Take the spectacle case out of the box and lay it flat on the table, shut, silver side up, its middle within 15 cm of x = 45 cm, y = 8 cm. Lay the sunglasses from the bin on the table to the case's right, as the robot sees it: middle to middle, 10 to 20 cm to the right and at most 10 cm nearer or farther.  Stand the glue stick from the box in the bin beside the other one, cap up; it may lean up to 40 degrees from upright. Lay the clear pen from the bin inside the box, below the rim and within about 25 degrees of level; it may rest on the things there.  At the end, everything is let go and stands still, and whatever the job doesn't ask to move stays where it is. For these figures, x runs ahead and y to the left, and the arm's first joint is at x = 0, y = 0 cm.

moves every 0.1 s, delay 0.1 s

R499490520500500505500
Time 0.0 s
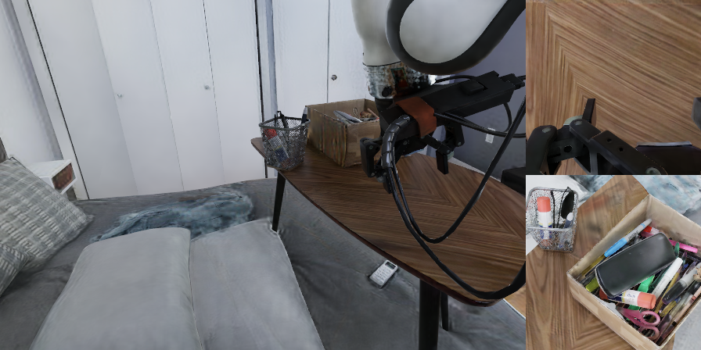C525 R562563373530595510405531495089e610448282

R499479541501501509500
R499469559501501513500
R498464570500501515500
R497464573499501516500
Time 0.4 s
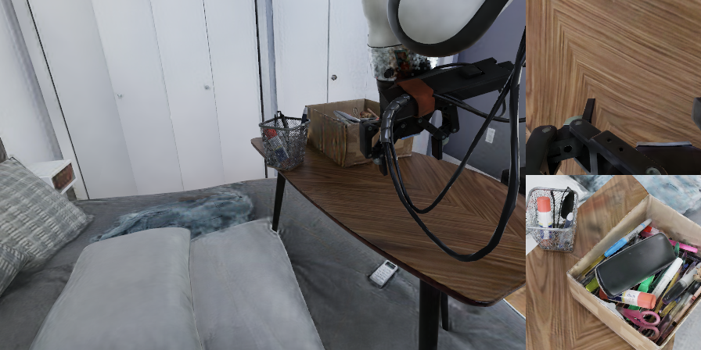C525 R563557383523596512403524497089e611448284

R494466573499501516500
R492470573499500517500
R492473574499500517500
R492479575499500516490
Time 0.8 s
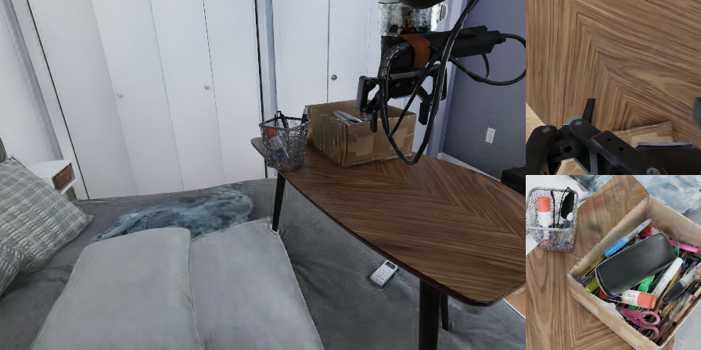C525 R563547403508599513400508498089e611448292

R492484577499500516490
R492492579499500516493
R492499581499500516500
R492506584500500517500
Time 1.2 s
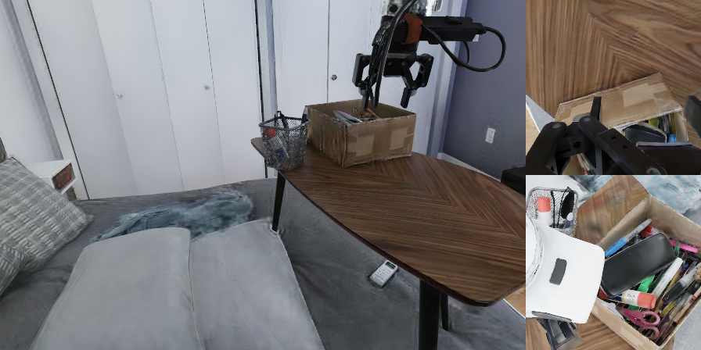C525 R562541423493599513400493500078e610451305

R492511585500500517500
R493513580500500515500
R493512574500500514500
R493508558500499511500
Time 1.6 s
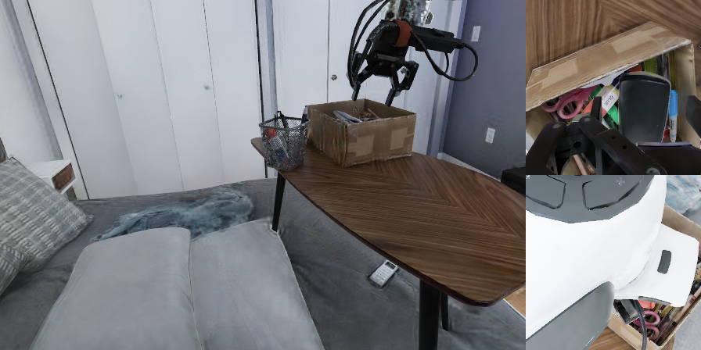C525 R562545444479597514402478501078e610457321

R493505545501499509500
R494501528500499506500
R494497516500499504500
R495495508
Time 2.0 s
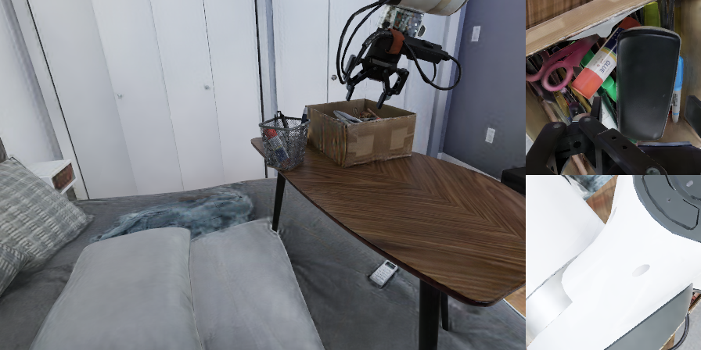C525 R561548456472595515404471502078e611464332

R496495504
R496496502
R496498502
R497499501
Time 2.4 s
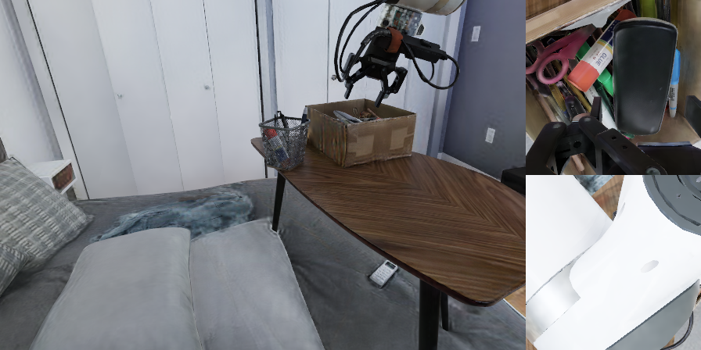C525 R560547458471594515405470501078e610465333

hold
hold
hold
hold
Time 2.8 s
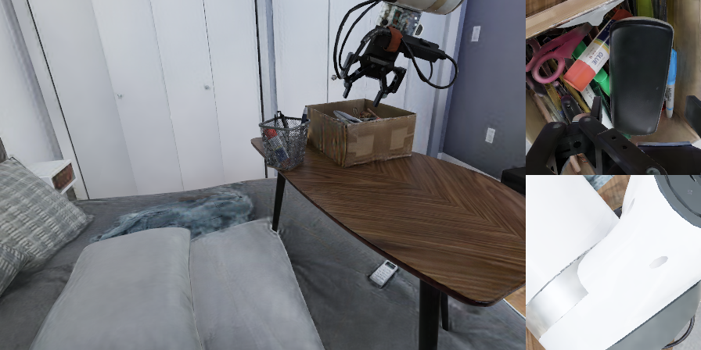C525 R560546458470594514405469501078e610465334

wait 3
R496510503500499500500
R492519505
R491521507
R491523509
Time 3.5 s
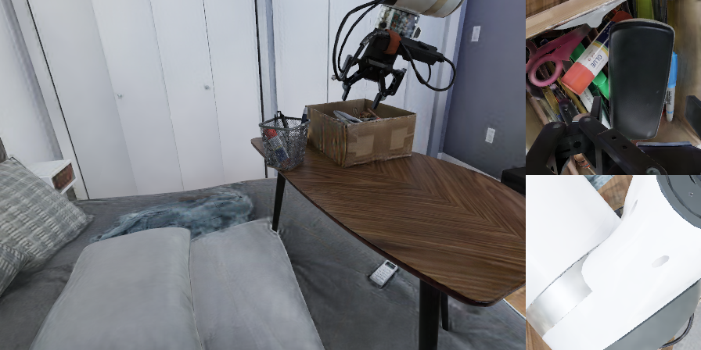C525 R559549458469594513405469500078e610466335

R492521510
R493518510
R494513508
R495510507503499498500
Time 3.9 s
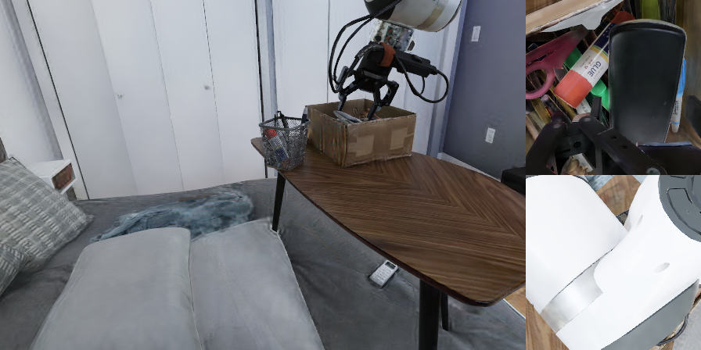C525 R557555459468594511405468500078e610469338

R495509507503499498500
R495509507503500498500
R496510507503500498500
R496511507503500498500
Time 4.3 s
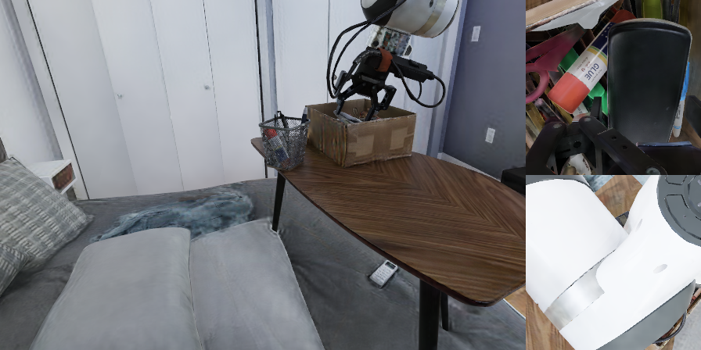C525 R556557459468594511405468500078e610470339

R496511507503500498500
R497508506503500498500
R498505506503500498500
R499502506503500498500
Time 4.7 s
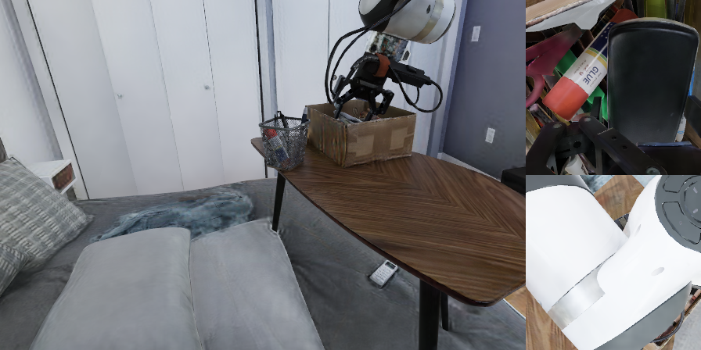C525 R555560460468594511405468500078e609471340

R499501505503500498500
R499501505503500498500
R499502505503500498500
R500502504502500498500
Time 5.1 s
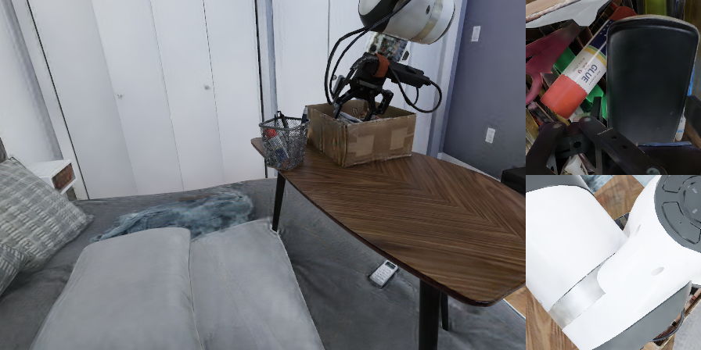C525 R555560460468594512405467499078e609471340

R501502502
R502502501
R502501501
R502500500
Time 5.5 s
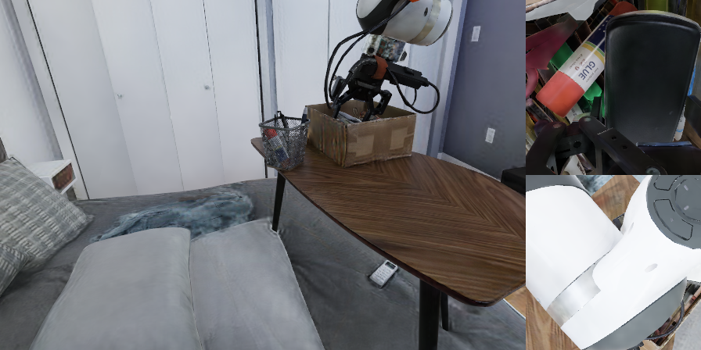C525 R554560461469594513405469498078e609471340

hold
hold
hold
hold
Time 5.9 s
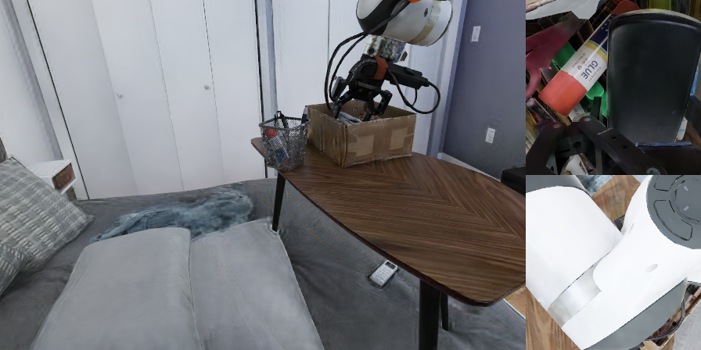C525 R554561461469594513405469498078e609471340

hold
hold
hold
R501499499500500500460
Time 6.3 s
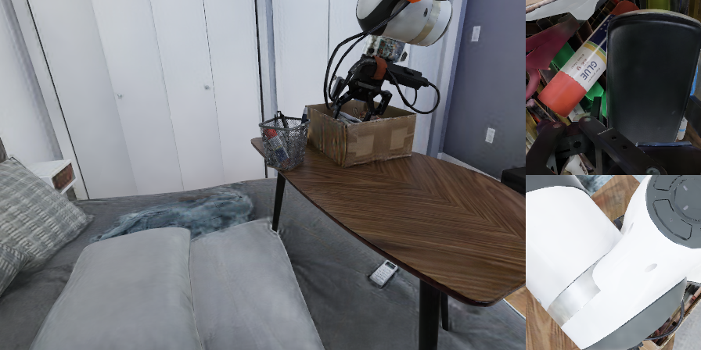C525 R554561461469594513405469499078e609471340

R500499499500500500460
R500499499500500500460
R500499499500500500460
R500499499500500500460
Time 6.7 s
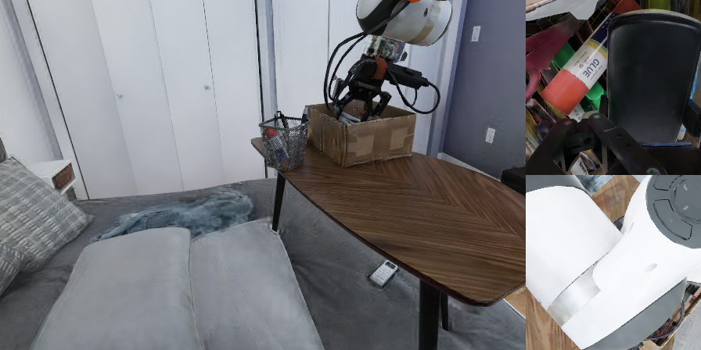C525 R554561461469594513405469499066e609471340

R500499499500500500460
hold
hold
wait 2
R504478494
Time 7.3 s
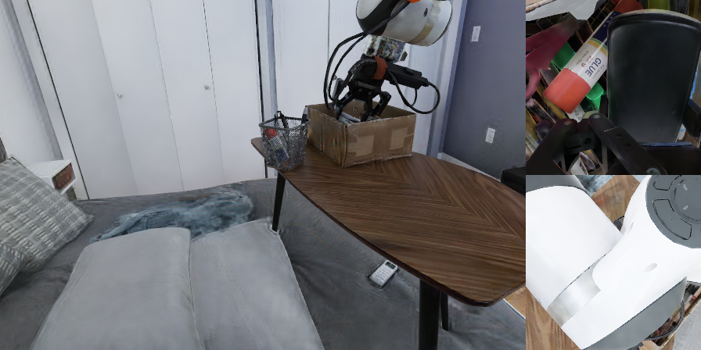C525 R554561461469594513405469499066e608471340

R508457489
R510444479500501499490
R512438471499503498490
R509453459498506497490
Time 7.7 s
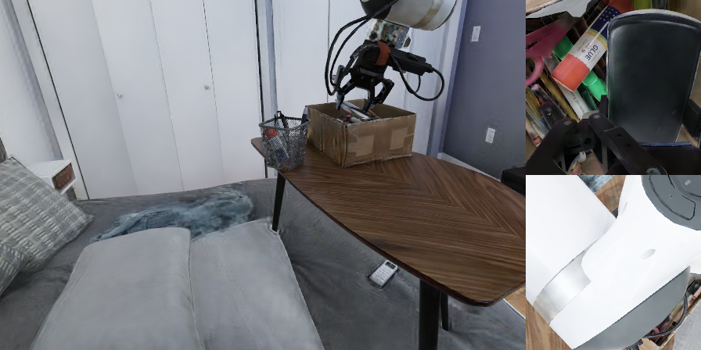C525 R555553461469594515405469499066e609469337

R506472449497509496490
R503490450497509496490
R500503447497510495490
R498508446498511494490
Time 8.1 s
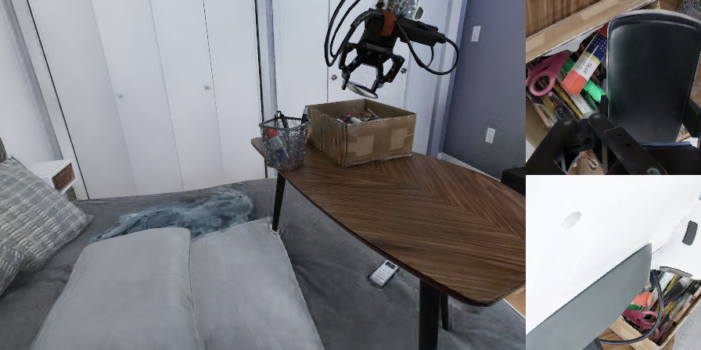C525 R556538450474595516404472508066e609459325

R497510446499512494490
R496510444500513494490
R496509443500513494490
R497508444500513494490
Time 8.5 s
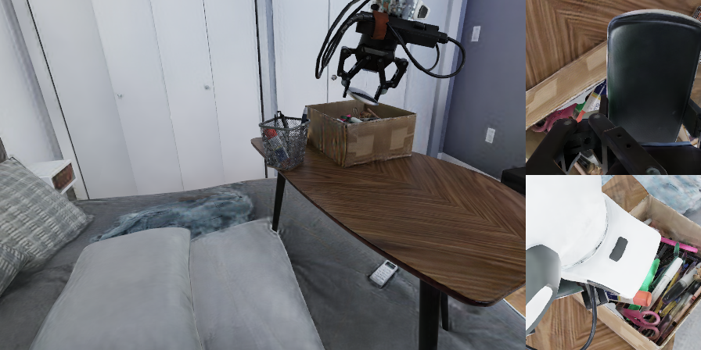C525 R554540436481597517405478520066e609454315

R497511444500514494490
R497514446501514494490
R497516449501513495490
R497520451501513495490
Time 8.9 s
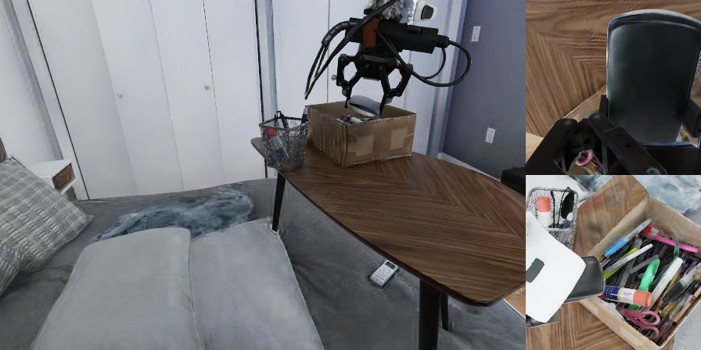C525 R552543421490598518407484534066e609451304

R498523452500513494490
R498524456500513494490
R498527458500513494490
R498530460501513495490
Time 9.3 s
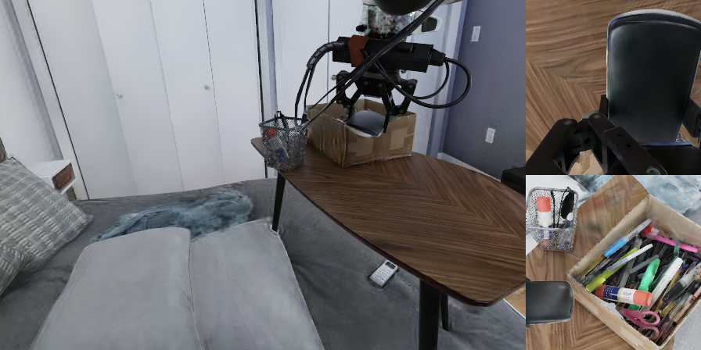C525 R551548410498598518412489546066e609449298

R498532462501512495490
R499534462501512495490
R499535463500512495490
R498534464500512495490
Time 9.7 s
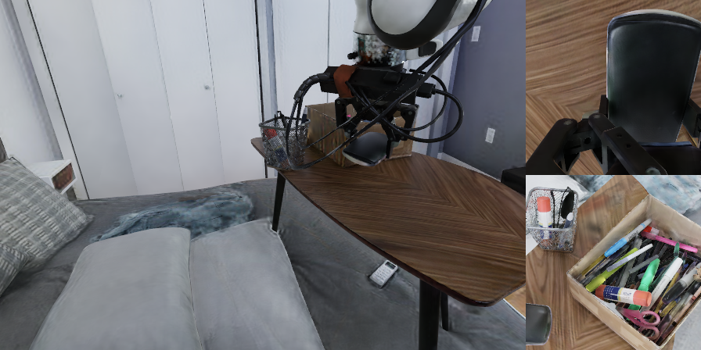C525 R550559398507598517419495559066e609449295

R498524474500508496490
R497523479501507497490
R497522483500506498490
R497523485500505498490
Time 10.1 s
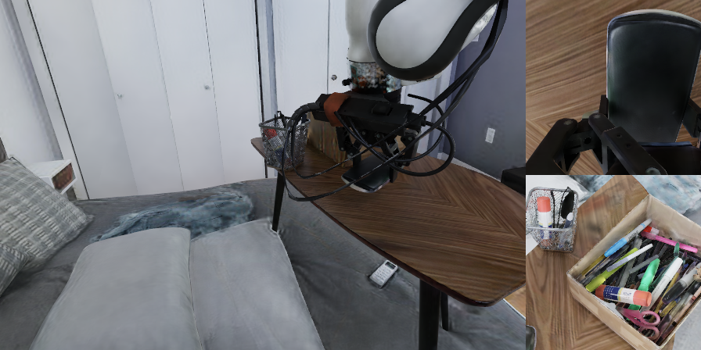C525 R551566390513598516426499567066e608449294

R496522486500504498490
R495519489
R494517492
R495515495
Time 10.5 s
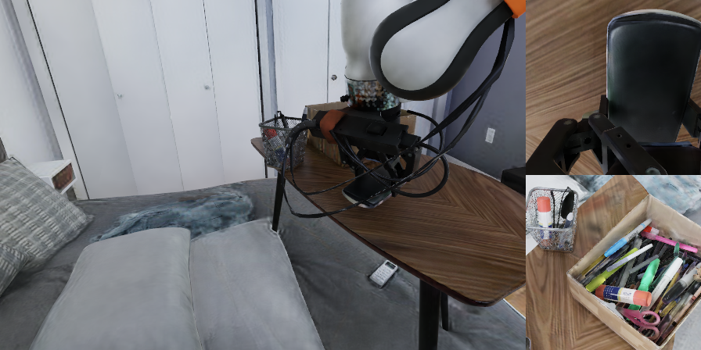C525 R551571386516597516429500571066e607449295

R495515497
R495515498
R495515498
R495515498
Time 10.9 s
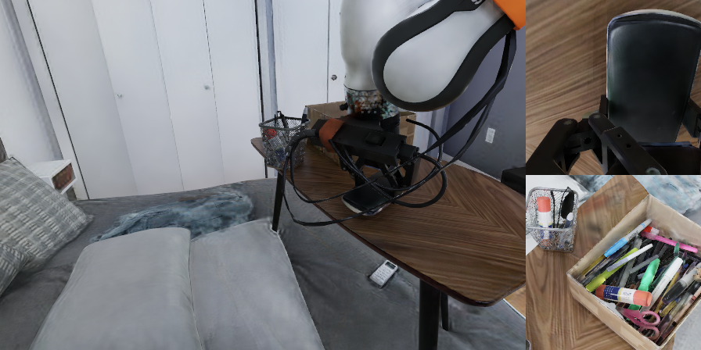C525 R551574385517597516430500571066e607449296

R495512498
R495509499
R495506499
R495504499
